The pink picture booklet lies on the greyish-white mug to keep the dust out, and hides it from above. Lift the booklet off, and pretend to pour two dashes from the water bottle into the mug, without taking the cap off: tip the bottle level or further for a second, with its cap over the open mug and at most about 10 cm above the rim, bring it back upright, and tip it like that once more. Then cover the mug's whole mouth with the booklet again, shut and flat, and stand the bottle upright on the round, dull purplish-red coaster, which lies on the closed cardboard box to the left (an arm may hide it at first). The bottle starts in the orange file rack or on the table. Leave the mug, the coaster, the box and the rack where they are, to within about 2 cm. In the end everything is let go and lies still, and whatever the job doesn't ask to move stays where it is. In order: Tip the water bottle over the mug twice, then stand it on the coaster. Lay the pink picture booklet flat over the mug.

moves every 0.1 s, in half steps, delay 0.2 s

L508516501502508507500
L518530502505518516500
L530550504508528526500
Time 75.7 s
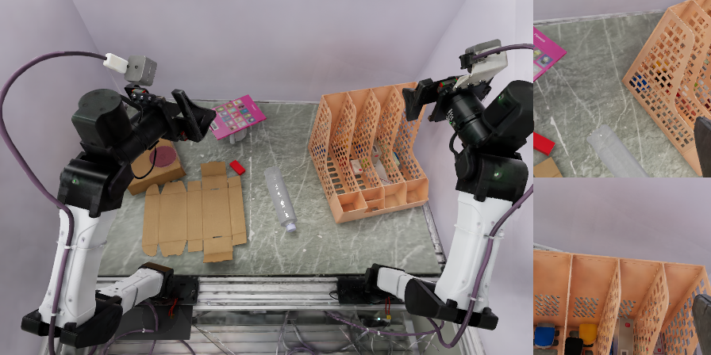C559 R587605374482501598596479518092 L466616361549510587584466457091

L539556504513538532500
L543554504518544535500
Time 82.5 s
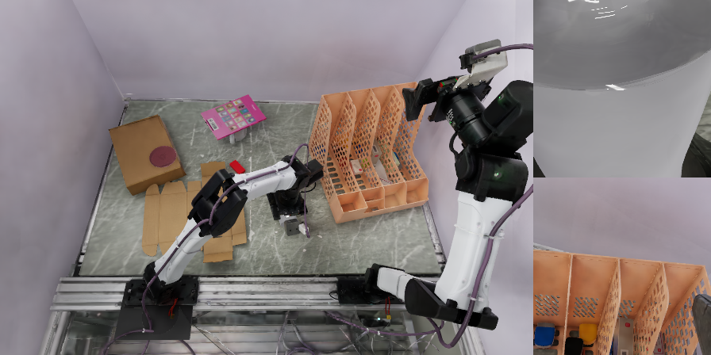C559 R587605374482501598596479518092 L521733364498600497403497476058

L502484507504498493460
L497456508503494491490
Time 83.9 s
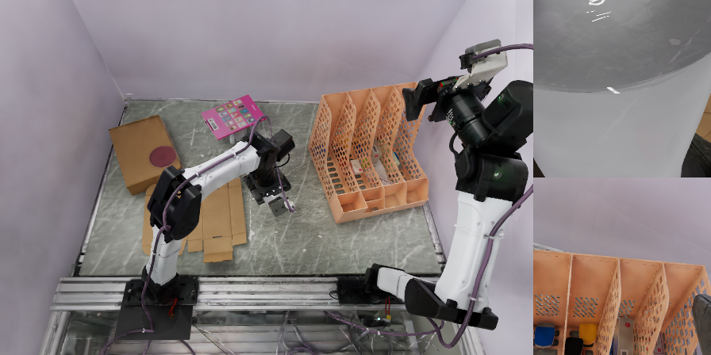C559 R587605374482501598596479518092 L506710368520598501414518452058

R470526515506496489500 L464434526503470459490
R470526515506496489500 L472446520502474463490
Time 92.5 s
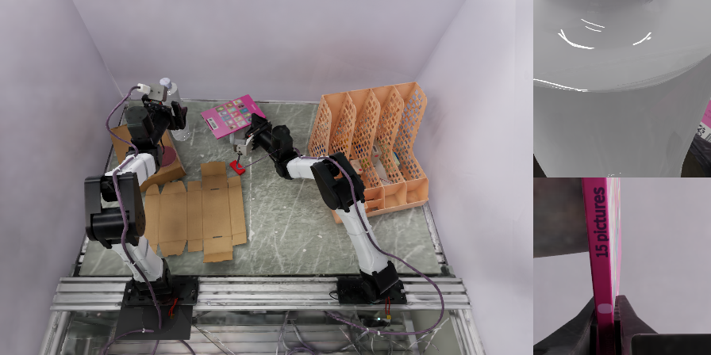C559 R494708439431502573498400501006 L434679424525502597597498475058

R515446499
R520420496
R528392497
R533372496
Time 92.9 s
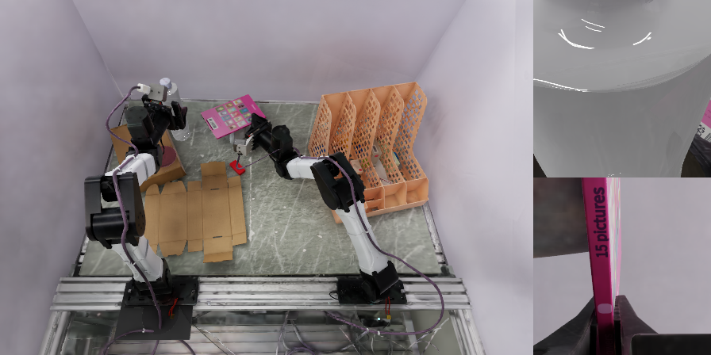C559 R494708439431503573498400501006 L434679424525502597597498475058

R544352494507498504494 L500504513
R549342491508498507494 L502508526502498501490
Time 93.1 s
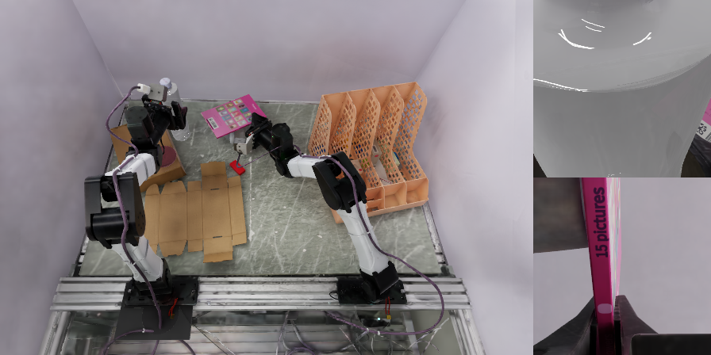C559 R495706440432506573496400504006 L434679424525502597597498475058

R551352487509496505494 L503512535502496501490
R549360485507496504494 L507520549500494500490
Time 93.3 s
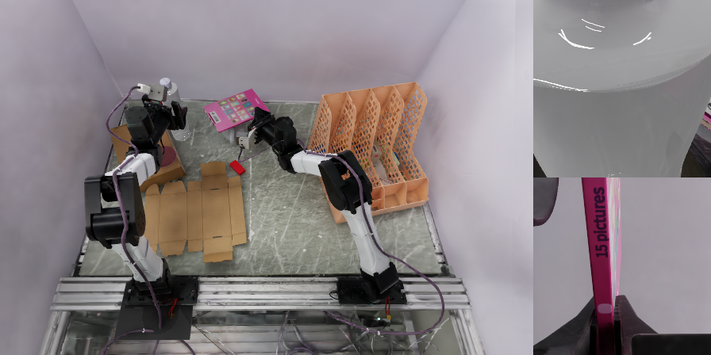C559 R498698440433506574496400504006 L434679424525502597597498475058

R550368483507496504494 L515526558500492500490
R546376482505496504494 L518520561502492501490
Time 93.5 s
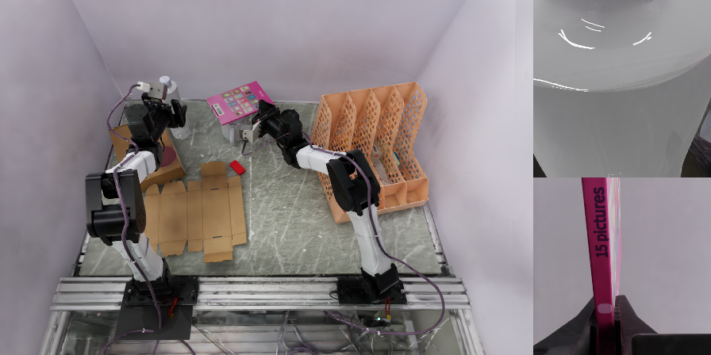C559 R501690441433504575497400503006 L433680427523502597597498477058

R547374480505496504494 L532520563504494501490
R547370480505498504494 L537520561504494499490
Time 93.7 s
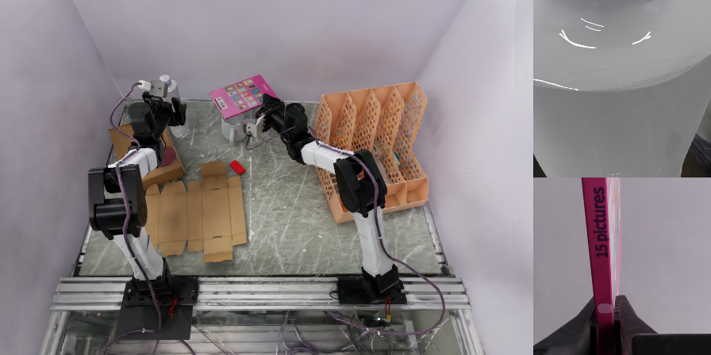C559 R504684441434504575497400503006 L433682431520503598598498480058

R545366479507498504494 L537518559504492499490
R543356479509498505494 L541514554506492500490
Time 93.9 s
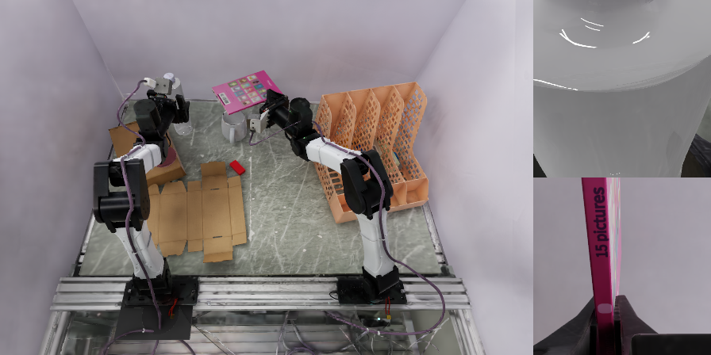C559 R507679441434505575497400504006 L435684435519504598598498481058

R540348480511498506494 L543510548506492500490
R530364480513498506494 L534502532506494500490
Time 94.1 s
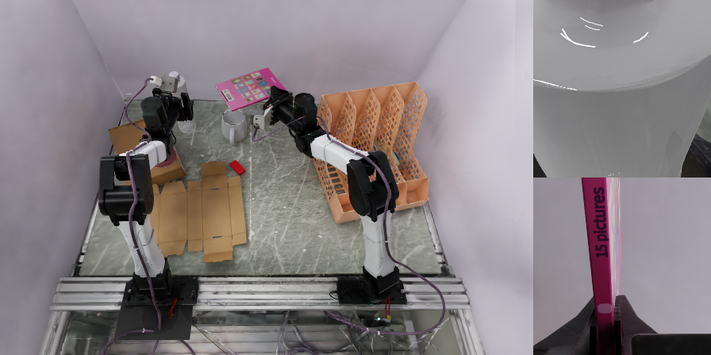C559 R510675441435507576496400506006 L437687440517505598598498483058

R528364480515498507494 L530500529506494500490
R524376479515496507494 L525500525506494500490
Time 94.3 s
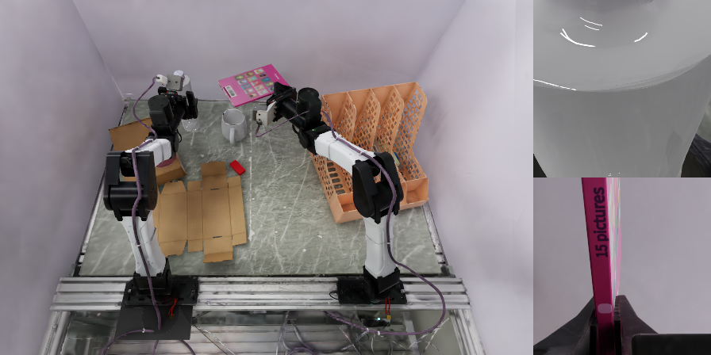C559 R513670441436508576496400507006 L440688443516505599599499484058

R526382479513498506494 L525500525506494500490
R528380480515498507494 L530504523506498500490
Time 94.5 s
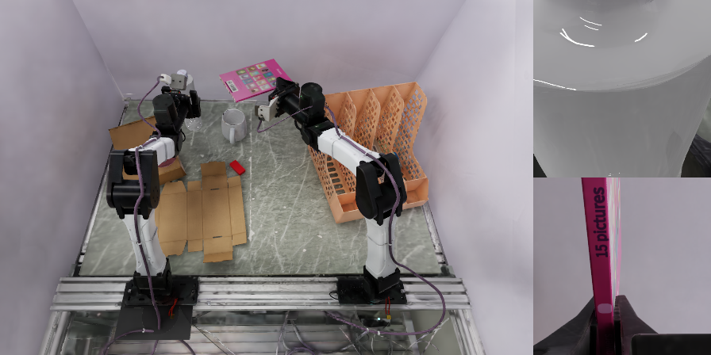C559 R514666440436508577496400506006 L441688444514505599599499486058

R526378479515498507494 L530506516
R524376479516498508494 L527502515
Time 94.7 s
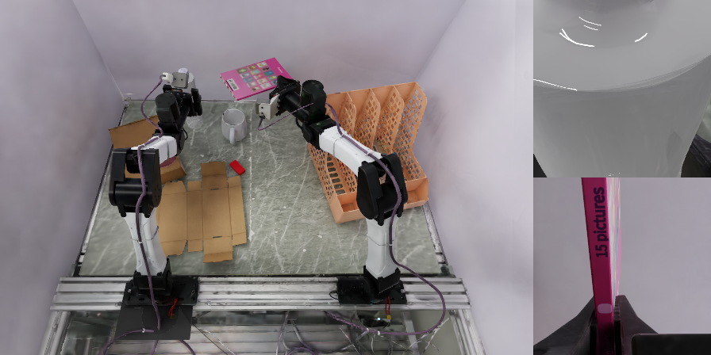C559 R515665441437509577495400508006 L442689446512504599599499488058

R523380476516498508494 L523498514506500500490
R521386475516496508494 L523494514506498500490
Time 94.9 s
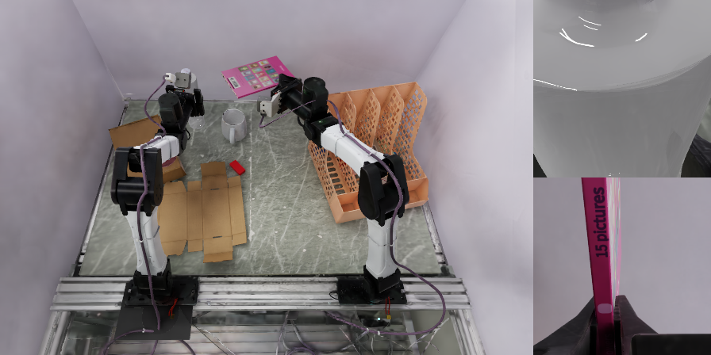C559 R516663441437509577495400508006 L443690447512505599599499488058

R521388475516498508494 L525494513506500500490
R522388478518498508494 L527498513
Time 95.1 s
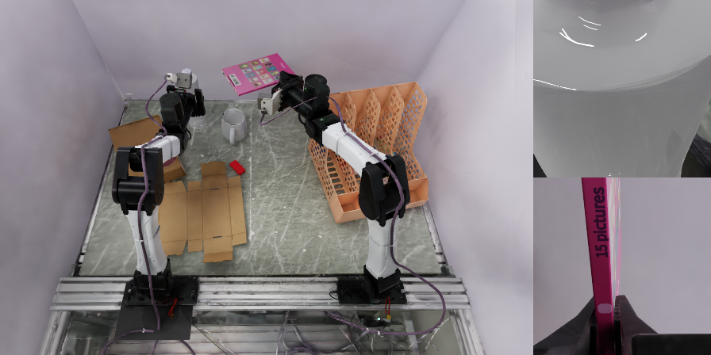C559 R516660441437509577495400508006 L444690447512505599599499489058

R520390477518498508494 L526502511
R520392477518496508494 L520504509
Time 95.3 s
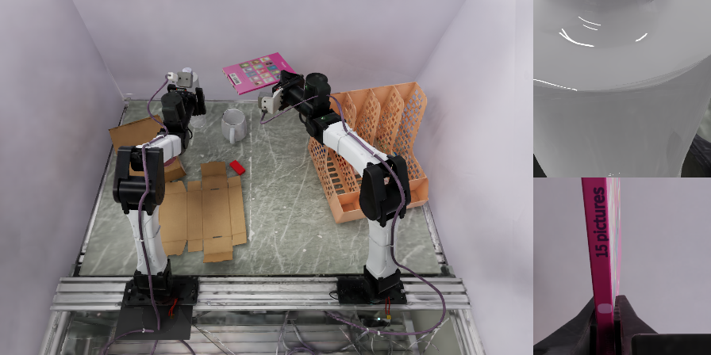C559 R516660441438510578495401509006 L444689448511504599599499489058

R518396477518496508494 L519502506
R518396477518496508494 L517500506
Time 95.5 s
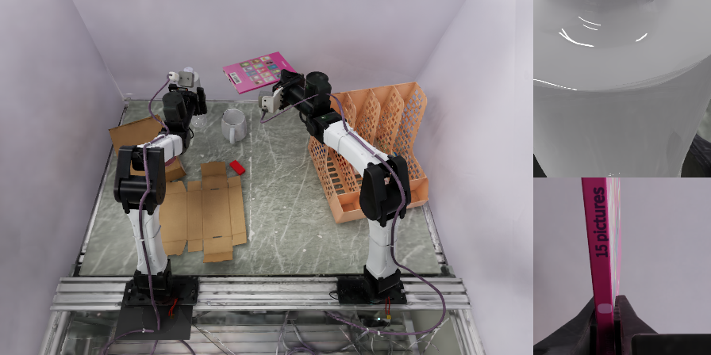C559 R517659441438510578495401509006 L445689448511504599599499489058

R515398475518496508494 L517500506
R515398475520496509494 L517498506
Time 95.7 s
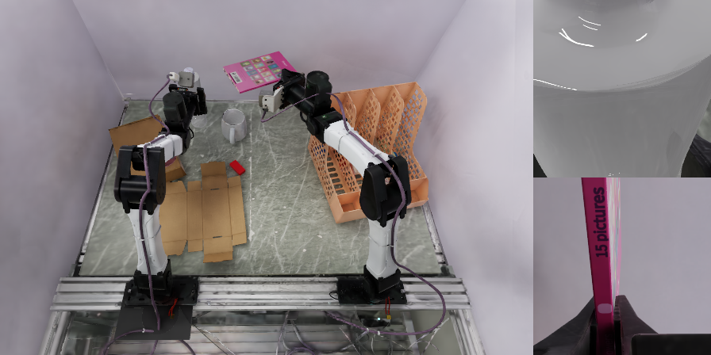C559 R517659441438510578495401509006 L445690448511504599599499489058

R512402477520496509494 L511496504
R511420480516498508494 L505492504
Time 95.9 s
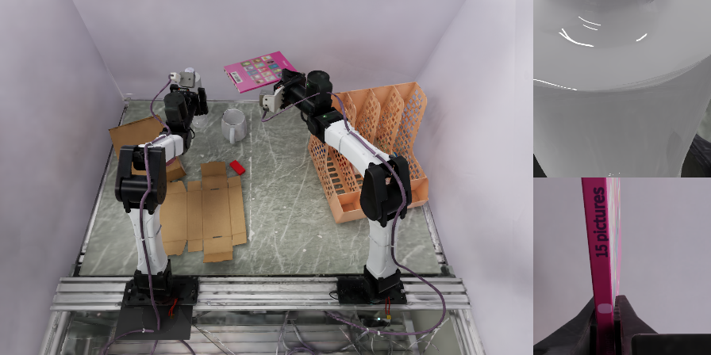C559 R518657441438510578495400509006 L446690449511504599599499489058

R503452491511498506494 L499490502
R498488499 L497492501
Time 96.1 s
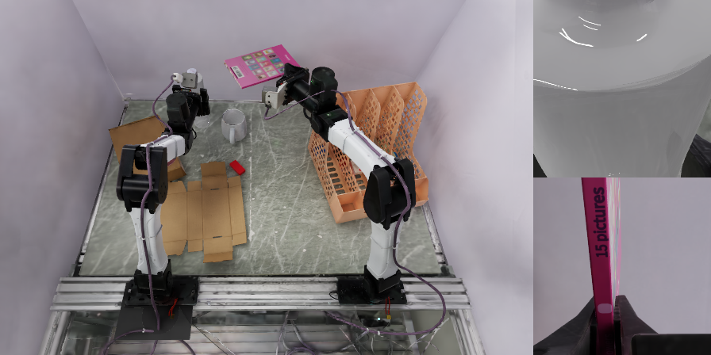C559 R519650439437505578497400504006 L447691449512504599599499488058

R496518507
R497530508 L496502499
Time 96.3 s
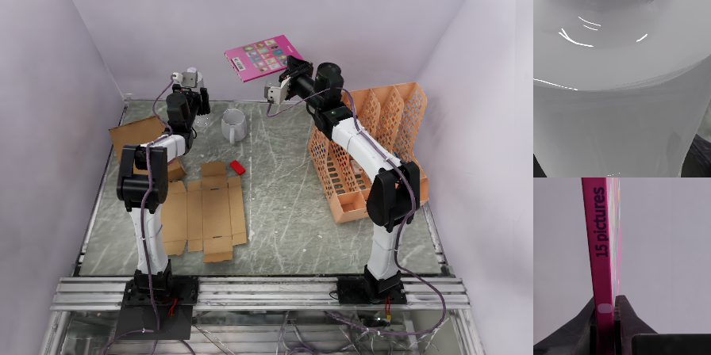C559 R519643437436500577499400499006 L448690449512502599599500488058

R497530508 L496504499
R497528508 L496504499
